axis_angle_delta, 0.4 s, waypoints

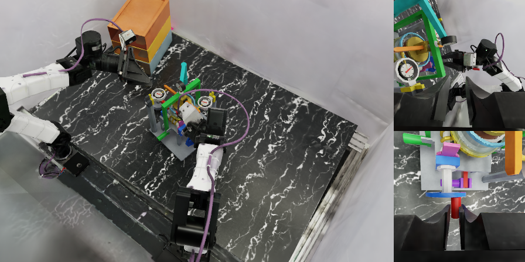R 300 -91 139, 30 67 -68, 95 -16 25, 15. L 294 111 298, 54 -84 -11, -27 -29 92, 26. Camera -167 -423 1105, 42 31 -85, 60 -80 1

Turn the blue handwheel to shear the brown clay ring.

right position: 1.4 0.1 -1.4; rotation: -0.33 -0.09 0.94 1.0; gripper: 0.8
left position: 0.0 0.0 0.0; rotation: -0.46 0.14 -0.88 0.1; gripper: 2.6
